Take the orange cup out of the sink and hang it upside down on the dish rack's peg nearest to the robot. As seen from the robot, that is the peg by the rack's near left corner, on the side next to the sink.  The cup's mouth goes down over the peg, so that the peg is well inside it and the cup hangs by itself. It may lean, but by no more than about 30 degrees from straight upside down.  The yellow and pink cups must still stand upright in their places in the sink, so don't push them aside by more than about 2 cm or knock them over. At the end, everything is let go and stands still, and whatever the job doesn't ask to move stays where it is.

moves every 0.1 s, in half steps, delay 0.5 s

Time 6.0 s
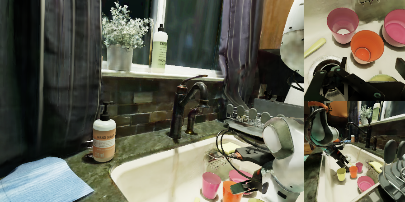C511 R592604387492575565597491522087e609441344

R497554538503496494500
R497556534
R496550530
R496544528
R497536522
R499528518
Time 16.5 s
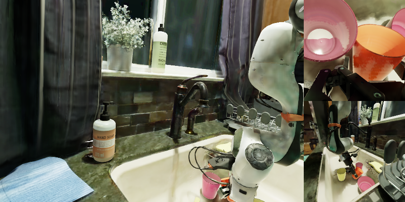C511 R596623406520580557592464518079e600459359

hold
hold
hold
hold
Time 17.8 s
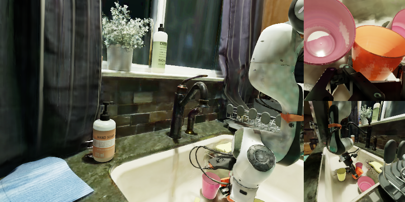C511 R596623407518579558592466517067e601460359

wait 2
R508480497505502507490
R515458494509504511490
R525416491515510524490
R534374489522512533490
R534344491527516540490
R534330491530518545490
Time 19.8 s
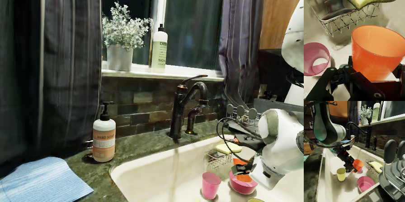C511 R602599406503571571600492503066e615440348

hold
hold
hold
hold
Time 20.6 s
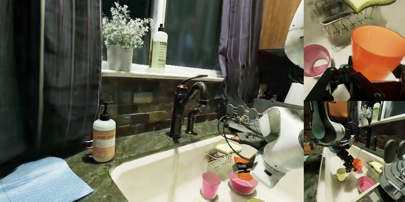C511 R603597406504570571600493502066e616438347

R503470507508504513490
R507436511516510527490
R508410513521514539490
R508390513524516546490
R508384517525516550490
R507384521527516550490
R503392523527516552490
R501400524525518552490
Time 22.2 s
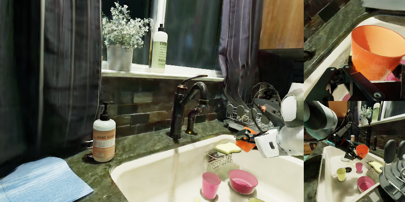C511 R603568416492544589588545485066e629427330

R499434532520514555490
R501436533520514555490
R506438531518514555490
R508438529518514555490
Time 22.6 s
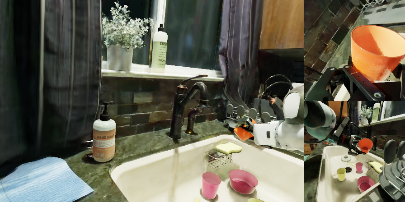C511 R602557421492531595572567484066e630425327

R512438528518514555490
R514438528521514553490
R516438527521514553490
R519440525520514555490
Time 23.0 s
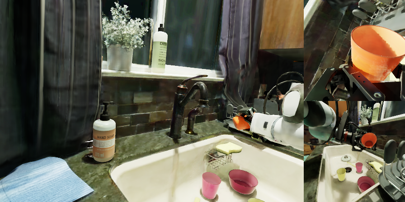C511 R601548426492518598551585489066e631425326

R521442523520512555490
R525442522520512555490
R529442520521510553490
R532442517521510553490
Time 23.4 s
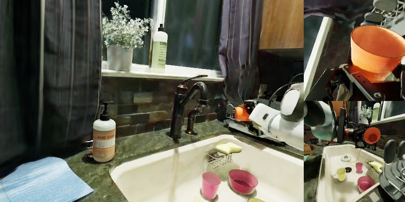C511 R603540430496507600530595494066e631425325

R537444513523510554490
R541444512523510554490
R545448508525510554490
R548450505525510554490
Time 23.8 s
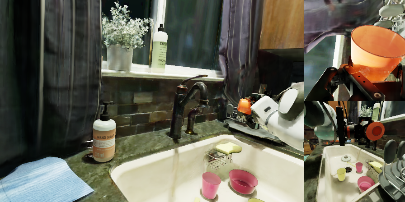C511 R608531433504494600501600506066e631425325

R552454501525510552490
R553456499525510552490
R555462498527510552490
R557464496527510550490
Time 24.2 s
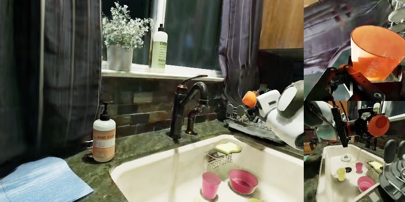C511 R613523434513485598477596518066e632424324

R557472494527510550490
R557478494527510550490
R557486494529512551490
R557494494529512549490
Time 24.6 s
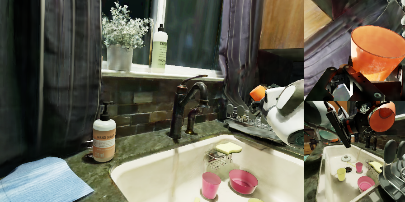C511 R622516434524476594455583532066e632424323

R551506497528512546490
R540516502527510540490
R529520506522510533490
R521524509518508527490
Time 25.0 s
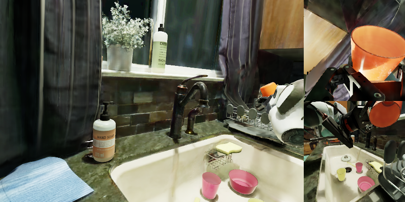C511 R630512432536472589441567545066e632424323

R514524512515506522490
R510524512514504518490
R509524511512504516490
R509524511512504516490
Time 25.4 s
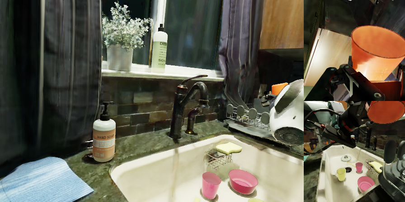C511 R640511428550469581432543559066e631425325

R507522511512504516490
R504520513508504513490
R500516514507502509490
R498512514503500507490
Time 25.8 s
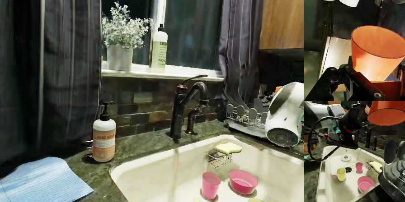C511 R644513428557469576430531564066e628426329

R496508514
R496508512
R496508512
R496508512
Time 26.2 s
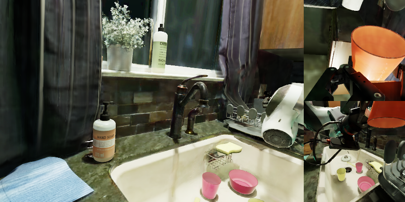C511 R646515427561470574430524567066e627428331

R498508512
R501508510
R501506506
R499504504
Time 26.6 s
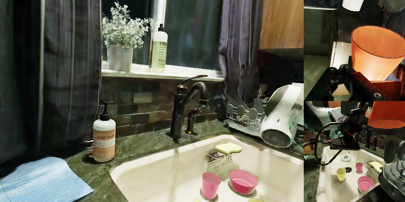C511 R646516428561470573430523568066e626428332

hold
hold
hold
hold
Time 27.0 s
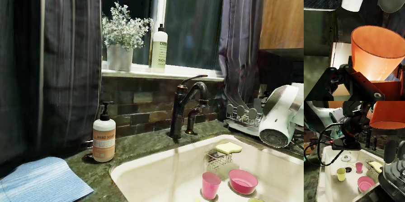C511 R645516429561470573430522568066e626428333

R493508505498500498490
R486516512497502495490
R488530512497502495490
R491542509497502495490
R497556506
R502566500
R506568499
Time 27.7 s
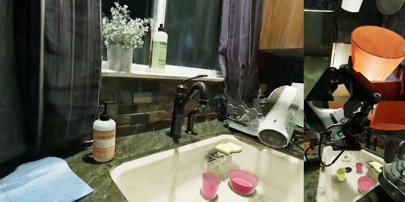C511 R645517429561470573430522568066e625429334

R506564499503504496490
R506548499505504497490
R506538501505504497490
R508530499505504497490
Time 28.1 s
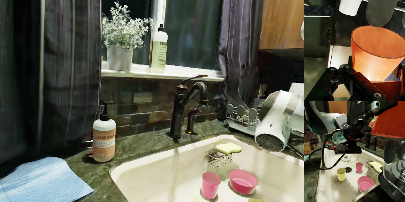C511 R644523431561472574430524567066e623432339

R508524499505502497490
R508518497505502497490e495528534
R508514497505502495490e499524532
R507514497505502497490
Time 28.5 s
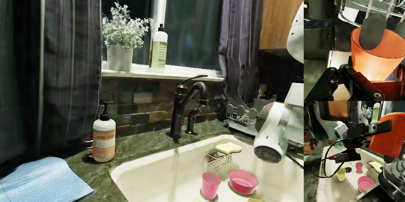C511 R644533431561472574430524567066e618438347

R504514499
R502514500
R500508500
hold
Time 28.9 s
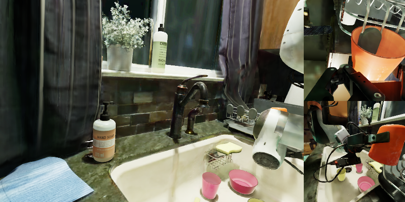C511 R645537431561472574430524567066e616441351

hold
R496502499
R496502499
R496502499
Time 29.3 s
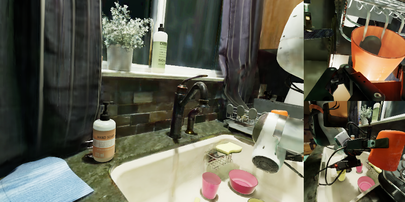C511 R646540431562472573431524568066e616444354

R496502499
R496502499
hold
Re505502505
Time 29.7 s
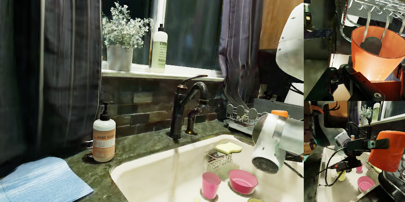C511 R647540431562471573431524568066e616444355

Re507502505
hold
hold
hold
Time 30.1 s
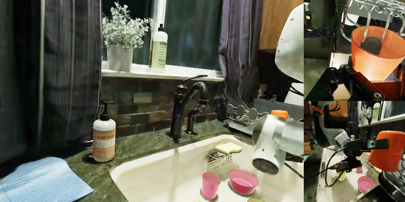C511 R647540431562470573431524568066e616445355

hold
hold
R500502502498500498521
R500502502498500498521
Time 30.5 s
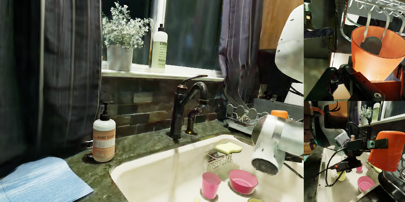C511 R646540430562470572431523569066e616445356

R500502502498500498521
R502498502498500498514
R506492503
R508488503
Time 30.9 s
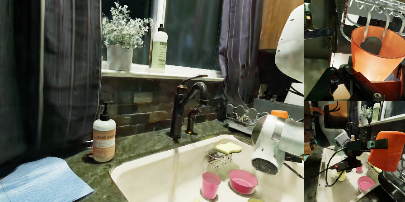C511 R646540430562470572431523569066e617445356

R508488501
R506488501
R504488501
R502490500
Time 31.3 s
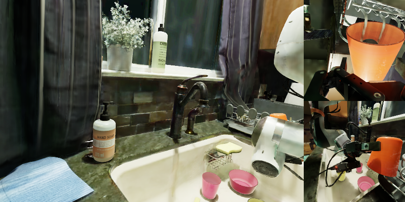C511 R645542430561471574430524567087e616446357

R500490498
R498494498
R479490475
R464486455
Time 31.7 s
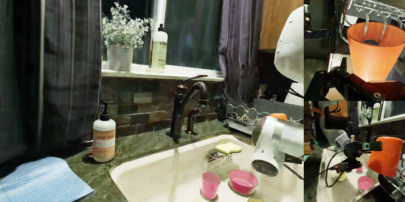C511 R646542431561470573431525568087e617446357

R456484443
R433456432
R417430430
R437438445
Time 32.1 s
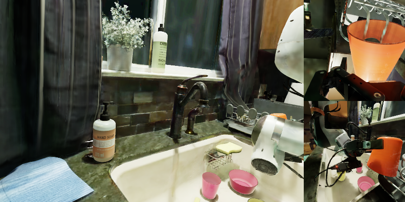C511 R646541431562470573431524568087e617445356

R463454460
R492476473
R507496481
R508504483
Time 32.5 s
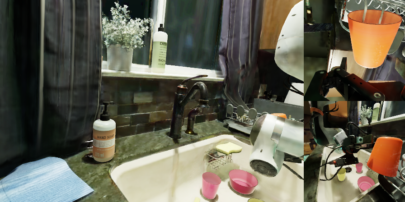C511 R639538426561470573431525568087e615443353

R506508485
R504506488
R499504492
R497504495
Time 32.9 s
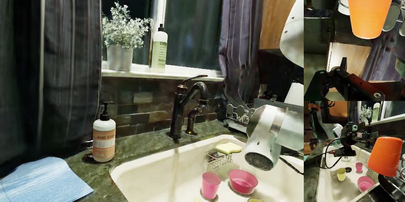C511 R632530422560469574430525567087e615438346

R496502497
hold
hold
hold
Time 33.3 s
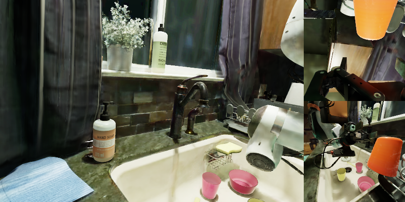C511 R633531420561469573431525568087e615438345

hold
hold
hold
hold
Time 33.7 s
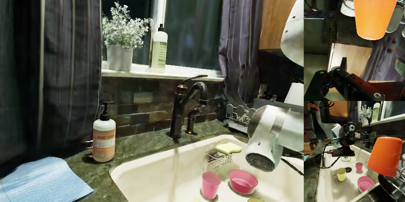C511 R633531419561470573431525568087e615438345

hold
hold
hold
hold
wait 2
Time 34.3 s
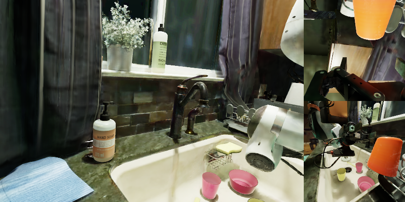C511 R633531419561470573431525568087e615438345

hold
hold
hold
hold
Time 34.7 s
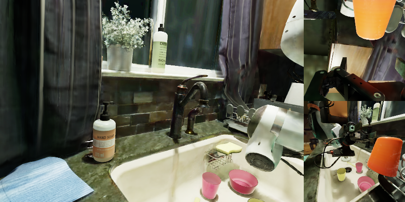C511 R633531419561470573431525568087e615438345

done
